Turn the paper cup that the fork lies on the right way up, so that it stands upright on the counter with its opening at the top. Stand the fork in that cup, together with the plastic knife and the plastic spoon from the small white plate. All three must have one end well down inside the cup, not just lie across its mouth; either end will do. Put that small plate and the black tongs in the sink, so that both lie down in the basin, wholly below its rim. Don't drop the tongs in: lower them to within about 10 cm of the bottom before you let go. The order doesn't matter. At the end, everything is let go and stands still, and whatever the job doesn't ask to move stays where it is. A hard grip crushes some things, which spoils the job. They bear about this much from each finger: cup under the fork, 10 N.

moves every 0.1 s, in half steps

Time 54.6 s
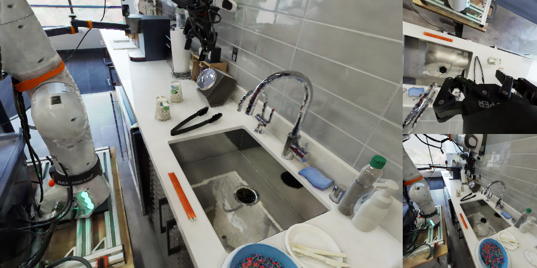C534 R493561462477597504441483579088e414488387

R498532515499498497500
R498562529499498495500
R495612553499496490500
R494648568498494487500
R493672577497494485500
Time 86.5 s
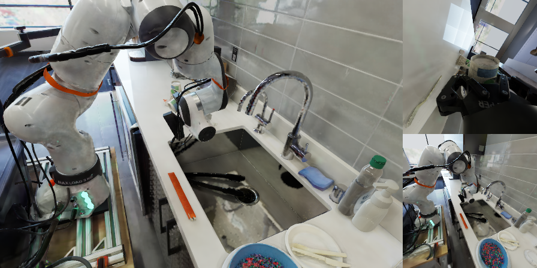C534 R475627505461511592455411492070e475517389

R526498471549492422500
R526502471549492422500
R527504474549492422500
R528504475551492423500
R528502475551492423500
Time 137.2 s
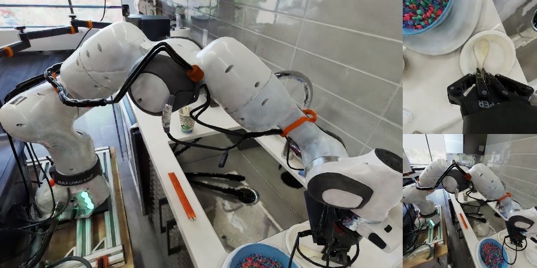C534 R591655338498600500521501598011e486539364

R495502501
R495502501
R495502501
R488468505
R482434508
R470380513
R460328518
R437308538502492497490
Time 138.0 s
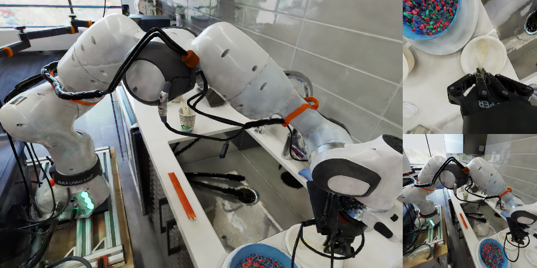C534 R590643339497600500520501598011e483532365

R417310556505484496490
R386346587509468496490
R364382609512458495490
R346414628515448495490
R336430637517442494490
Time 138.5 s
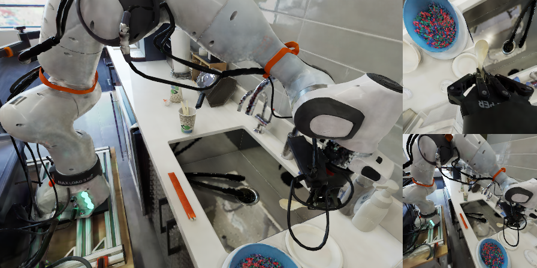C534 R574621356496600505496495600011e466510371

R335436639518440489490
R336438637517438487490
R338438633516438484490
R339438632516438484490
R342438626516440484490
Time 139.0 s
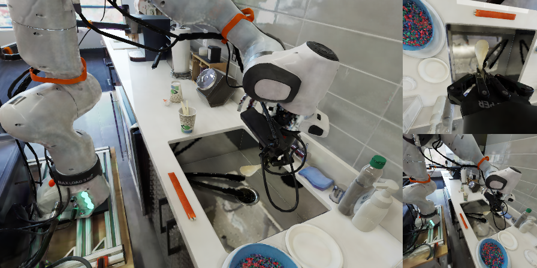C534 R548612385492598516456482588011e445495379

R345440626515440481490
R350444629518442480490
R354448631521442480490
R361452635526444478490
R367458636532444477490
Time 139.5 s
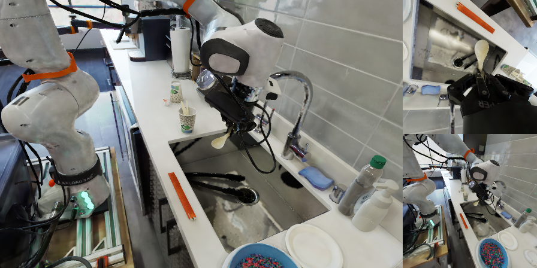C534 R524604413491596528424475560011e423489388

R378464640537448475490
R386468642543450474490
R397474648550452473490
R405478651555452472490e437500478
R417484653563454471490e470500476
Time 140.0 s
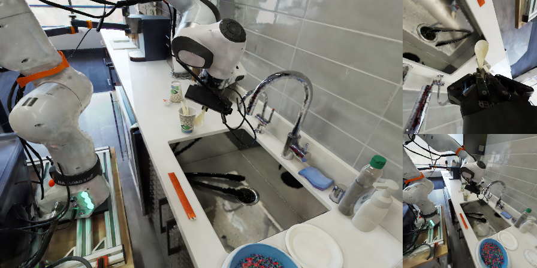C534 R504600446487584553406473520011e411488389

R428490655570458471490
R438494656572460470490
R444500659574460471490
R451504650568462474490
R461508641564466477490
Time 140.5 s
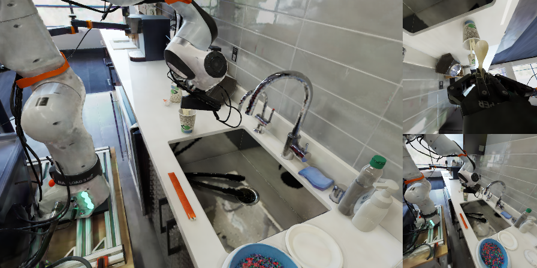C534 R488598478476554580403487480011e417488389

R481506609550476480490
R498506580538484485490
R510504543522494490490
R517502519511500493490
R516498504506504494490
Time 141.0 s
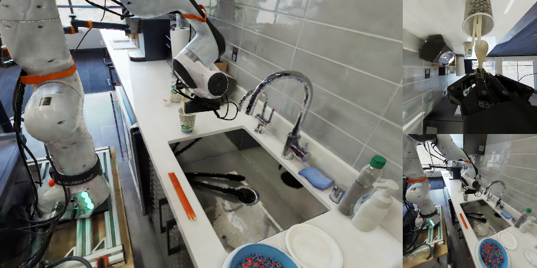C534 R485599491469539586406498467011e430490394

R513494498503506495490
R512494495501506494490
R510496494500508496490
R508498493500506496490
R507500492498506496490
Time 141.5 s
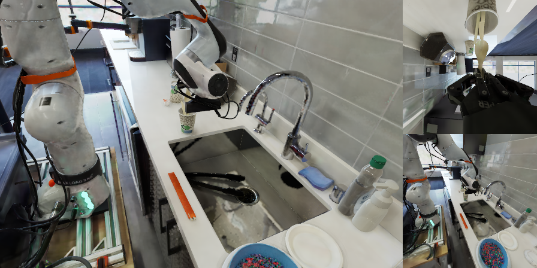C534 R486598492470538588405499468011e431491394

R504502489498504496490
R501502489
R499502490
R497502494
R498500496
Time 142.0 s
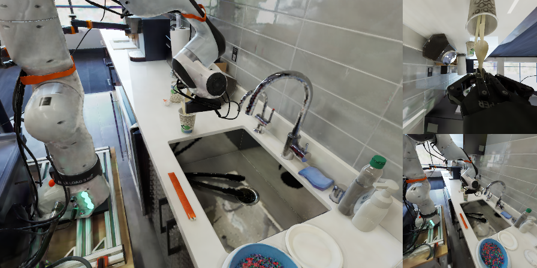C534 R487599491472539588405500469011e429490394

hold
hold
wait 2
R502524501
R502546501
R501574503
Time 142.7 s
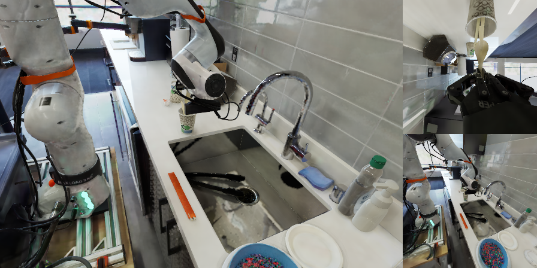C534 R487601490473540588405501470011e430491394

R501598505
R502612508
R503618511
R506612513
R512602516
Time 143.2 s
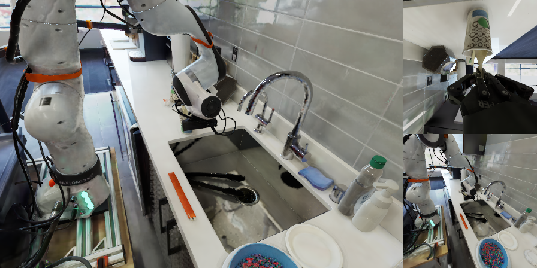C534 R485619489473540587405501470011e442495398

R515578518
R515560518
R515536518
R514520515
R513512514502500501516
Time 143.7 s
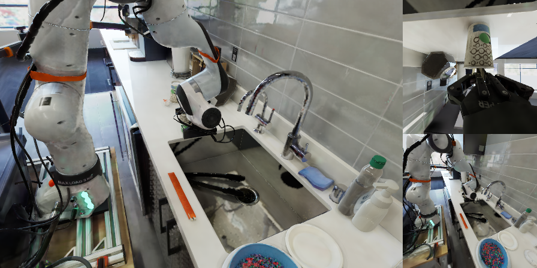C534 R486627490472540588405500470011e450499401

R510508510502500501516
R508508509502500501516
R507508508500500500508
R505508507
R501506505
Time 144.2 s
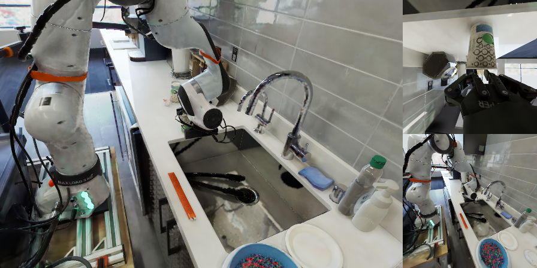C534 R487628491472539588405500470027e452500402

R498504503
hold
hold
R497498501
R497496501
R497496501
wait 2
R501496498
R501496498
R501496498
R499496497
hold
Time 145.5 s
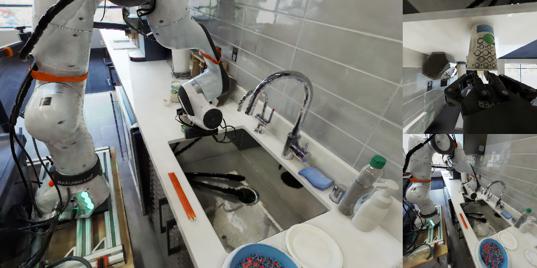C534 R487628491472539588405501470027e452501402

hold
R503474483
R507452467
R516420436495500504500
R520394408490500506500
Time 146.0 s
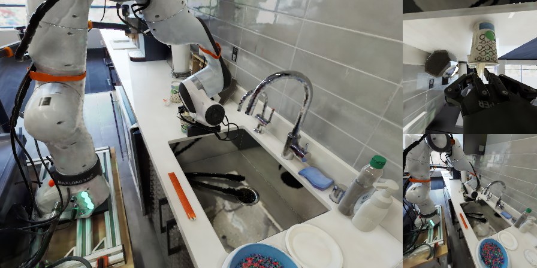C534 R490623488473541587405501470027e447498399

R529400373467502509500
R534416349447506511500
R535438334428510514500
R539456327416514514500
R543470324411516514500
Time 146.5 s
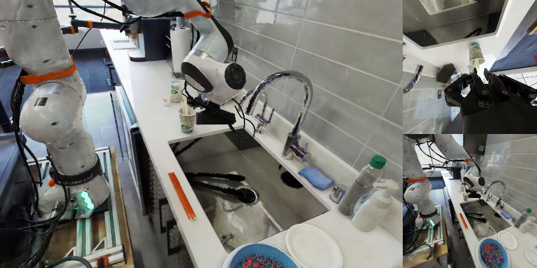C534 R499610460473569567404486476027e429490390

R547478324411518511500
R557488328415522507500
R564496332417526503500
R569508335425530494500
R572516338431530488500
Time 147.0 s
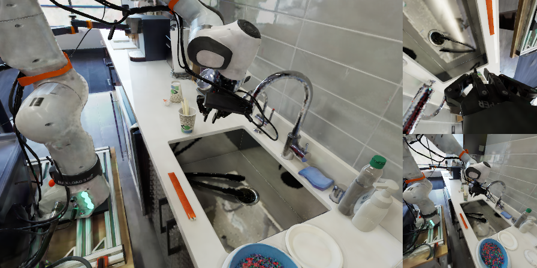C534 R511607429481595526402481499027e420488387

R573528344438532476500
R573534348443532467500
R573546353450532458500
R569556355455532449500
R567566359461532439500
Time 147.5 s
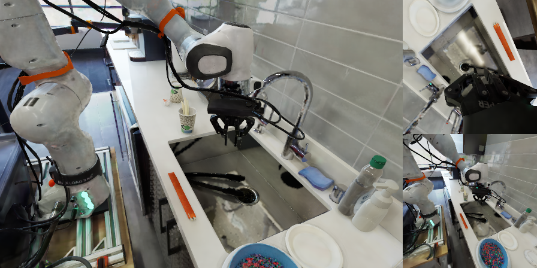C534 R529612402512599493403514521027e421488387

R555564375468528443500
R537562406481522452500
R530556432489518464500
R529550445492516470500
R527544453495514476500
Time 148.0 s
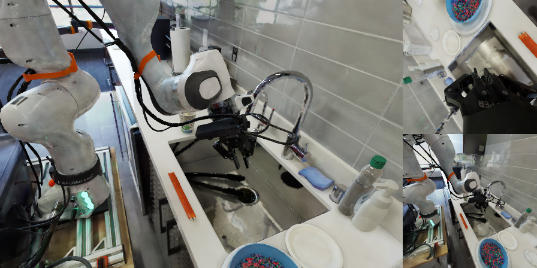C534 R536620386541588477415546527027e426489386

R531544453493516475500
R541542448493516473500
R544536451493514475500
R552542438489516471500
R560540431489518466500
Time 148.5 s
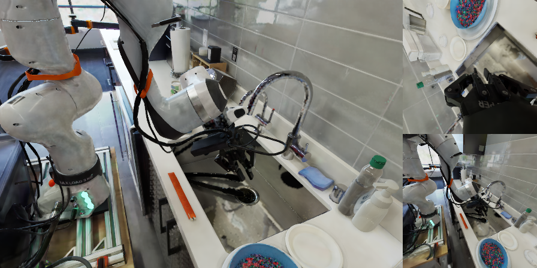C534 R540625378553579470426561530027e435491382

R573550413484522452500
R568544429487518458500
R588566426491514460500
R608584419491512463500
R612590426494508474500e637580461
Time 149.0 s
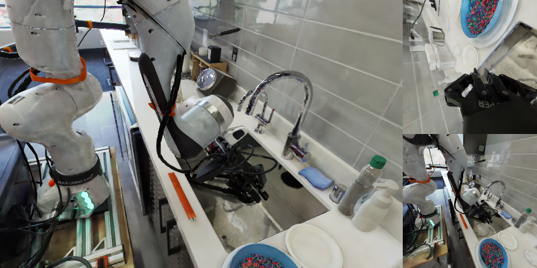C534 R551632364568561458447579529027e448496378

R603598437499506486500e630584462
R576576456500504493500
R554548471
R534526480
R522512485
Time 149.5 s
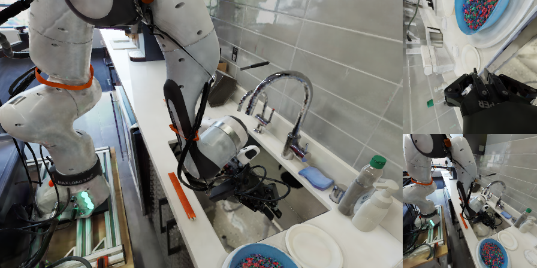C534 R560642360568560457449580531027e461504374

R516506484497500494500
R514506483
R511510485
R508510491
R505508496
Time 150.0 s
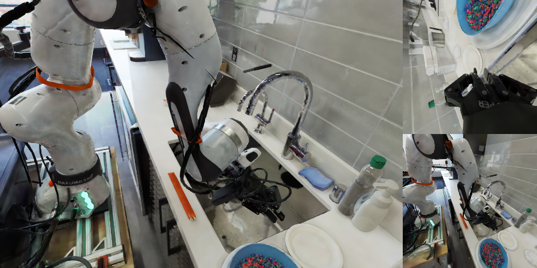C534 R562643358569557456452582530027e462505374

R503504499
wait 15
R502506497
R506514494
R515530490
R522544485
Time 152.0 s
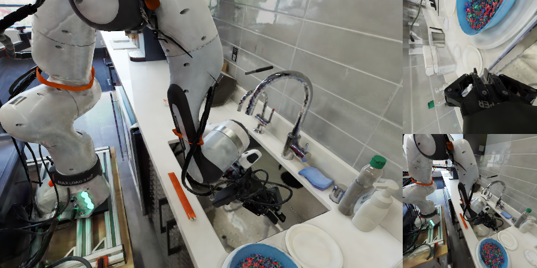C534 R563644357570557456452582530027e464507374

R531556483
R533562482
R531558486
R531548486
R531538486
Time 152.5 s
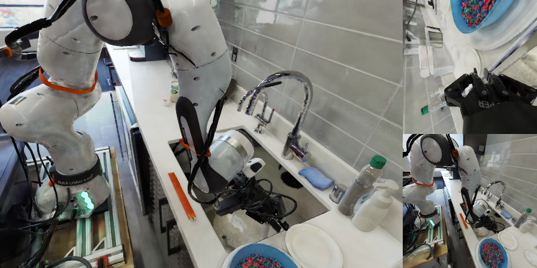C534 R566650355570557456452582529027e469511372

R528528488
R525524489
R523524488
R520522489
R520524489
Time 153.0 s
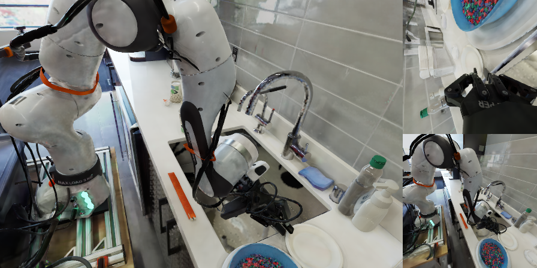C534 R569651353570556456453583530027e471513371

R520524489
R518524489
R516524493
R512524495
R509524496501498505500
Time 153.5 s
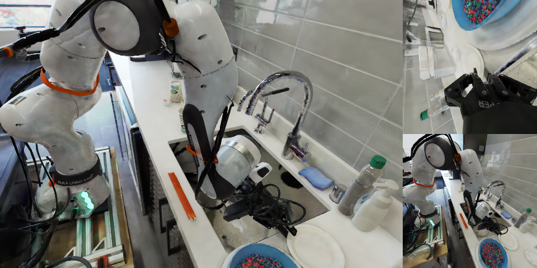C534 R571651352570555455453583530027e472514370

R506522497501498505500
R506522497501498505500
R505520499501498505474
R504516498501498505474
R502512501500500504476
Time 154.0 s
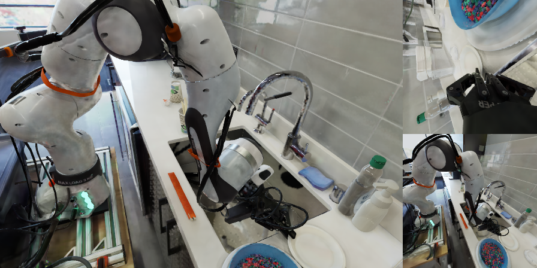C534 R572653351570557456452582530011e473516370

R501506503501500503485
R501502503499500502493
R498502503501500503494
R496502502501500503494
R496502502
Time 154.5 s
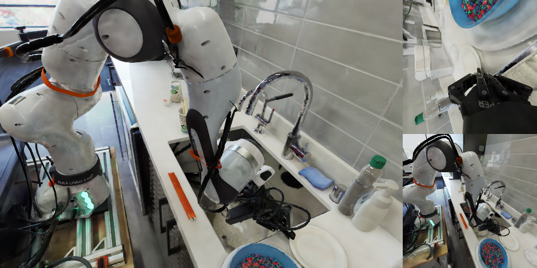C534 R572654351570557457451582530007e473516369

R496502502
R496502502
R496502502
R496502502
R495502501
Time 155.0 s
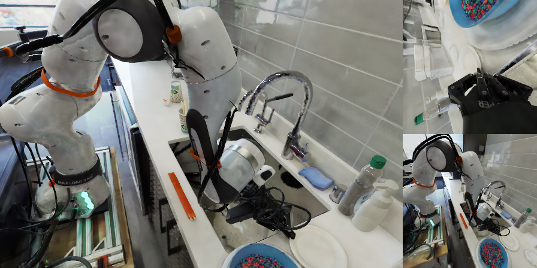C534 R572654351569557456451582530007e473516369

R495502501
R495502501
R496502500
R496502500
R496502500
R496500500
R498476512
R498452524
R483440557499504497494
R469430582498506496494
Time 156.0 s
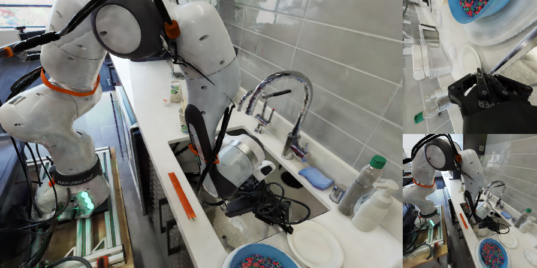C534 R571652356567561457449579533007e471514371

R450438607494510494494
R437446618492514493494
R429456621489516491494
R425462616487518490494
R429472604487518490494
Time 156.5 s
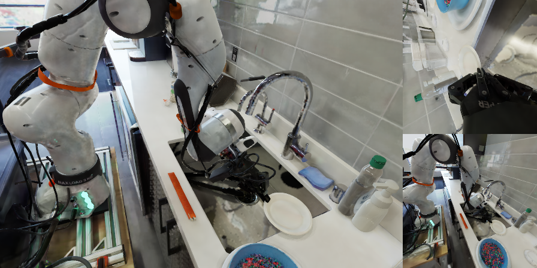C534 R558650383562563453450578539007e468509382

R435478594487518490494
R455512562488514489494
R473544535488510489494
R493590505491508488494
R506624490493508489494
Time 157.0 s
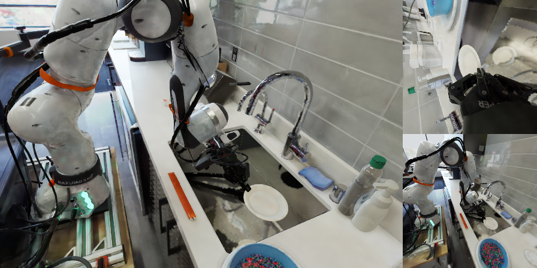C534 R547659396558562447452578539007e471514390

R521642487495506488494
R532650488495504485494
R537642491496502484494e578636537
R540630495494500483494e564630541
R540600498494500483494
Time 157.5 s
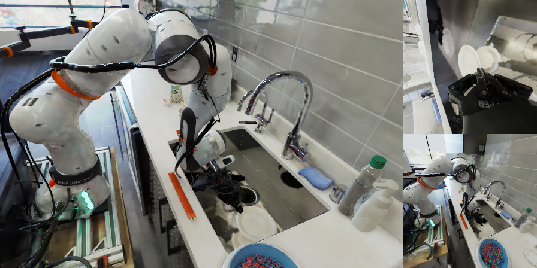C534 R545687395555563446451577540007e485534392

R542574499494498483494
R545544498495498481494
R544520495495498481494
R540502495494498483493
R535496495496498484493
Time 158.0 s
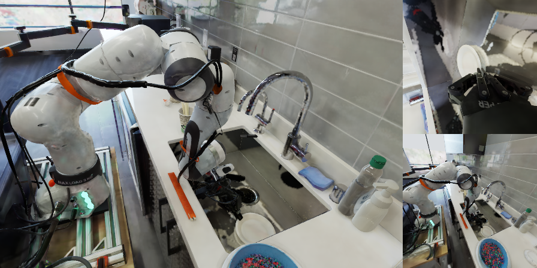C534 R546696395556562445452578540007e489544394

R532492496496498484515
R531492495495498485515
R528492495495496485515
R529490494495496485507
R525488496496498486500
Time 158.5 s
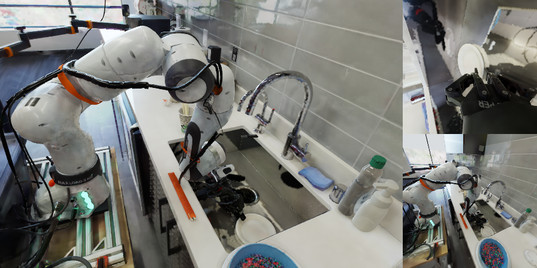C534 R548697395558560445454580539022e490545395

R517490498497498489500
R510492499499500495500
R504494500
R501496498
hold
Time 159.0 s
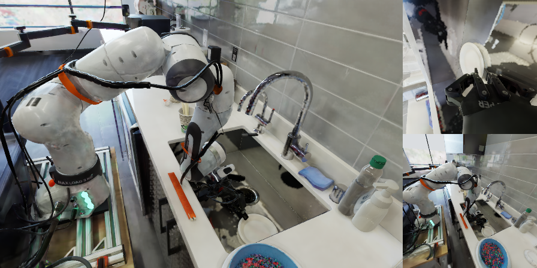C534 R550696395561557445457582538022e490546396

R498498496
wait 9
R496498502
R496498502
R496498502
R498498503
hold
hold
hold
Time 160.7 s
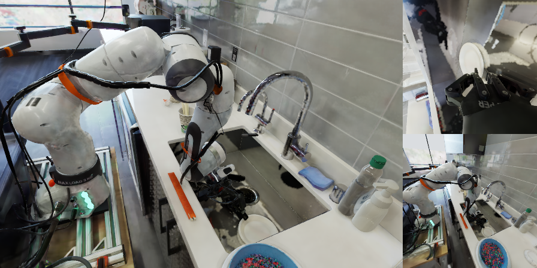C534 R550695395561557445457582538022e490546396

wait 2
R493498508
R489496519
R480488535
R476480546
R479442529504502505500
R486406508510504510500
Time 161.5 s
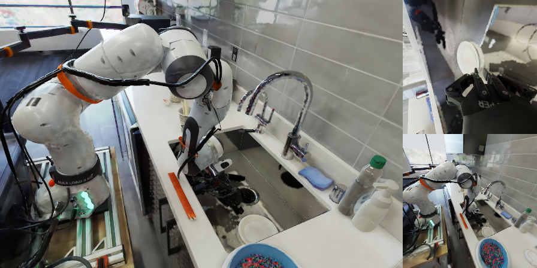C534 R546693401558560446456580542022e488541396

R493372484516508516500
R495352469520510521500
R491344460521510524540
R486344460523510525540
R481346464524508523540
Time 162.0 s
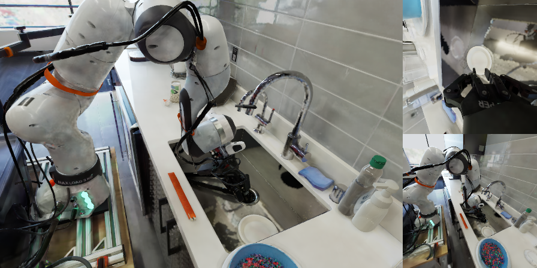C534 R546668396544575450451567556037e476519386

R481350468524508523540
R483362474521508519540
R485374478518506517538
R488404484514504512530
R490432490510500510521
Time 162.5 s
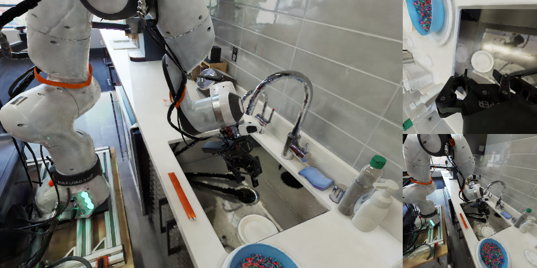C534 R545644391532585458448552567080e458502381

R491464495506498506513
R496486500
R498498503
R501500505
R504500505
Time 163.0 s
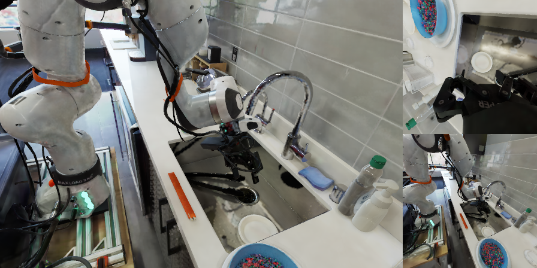C534 R543641390530586460447551568088e454499381

R507498504
R505498503
R506498501
R506498501
R506498501
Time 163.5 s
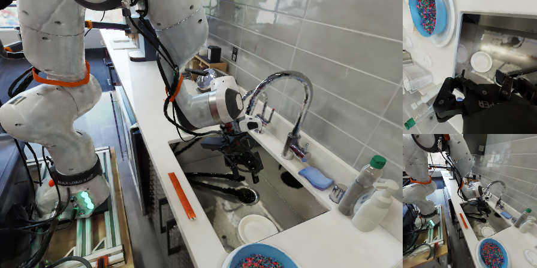C534 R543641391530587460446550568088e454499381

R506498501
R504498500
hold
hold
hold
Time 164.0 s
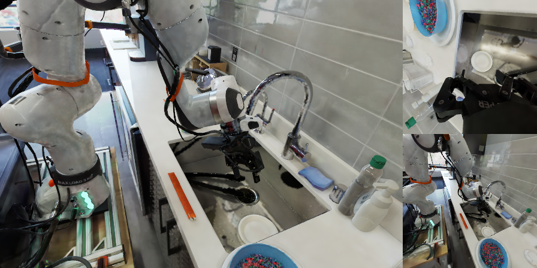C534 R544641391531587461446550568088e454499381

hold
hold
hold
hold
hold
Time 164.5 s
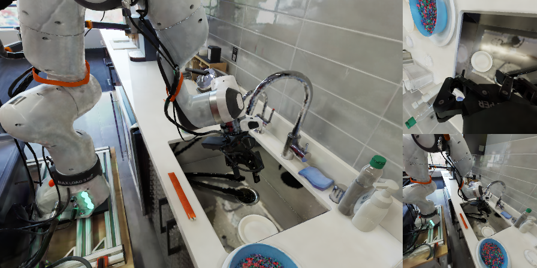C534 R544641391531587461446550568088e454499381

hold
hold
hold
hold
hold
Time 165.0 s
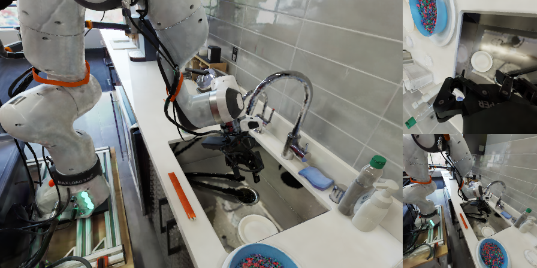C534 R544641391531587461446550568088e454499381

done
